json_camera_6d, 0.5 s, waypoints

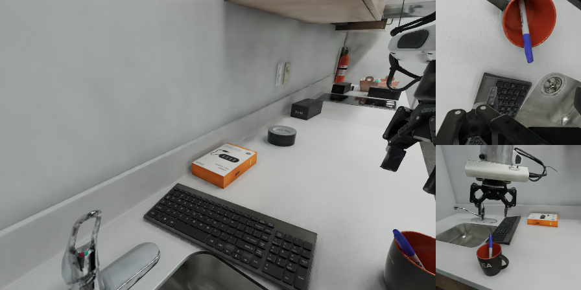R 278 52 312, -24 94 25, -14 23 -96, 83. Camera 375, 0 -91 -43
{"arm": {"position": [0.278, 0.052, 0.312], "rotation": [0.961, 0.267, -0.076, -0.139, 0.226, -0.964], "gripper": 0.083}}

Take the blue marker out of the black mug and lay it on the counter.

{"arm": {"position": [0.308, 0.081, 0.313], "rotation": [0.946, 0.300, 0.123, 0.034, 0.286, -0.958], "gripper": 0.083}}
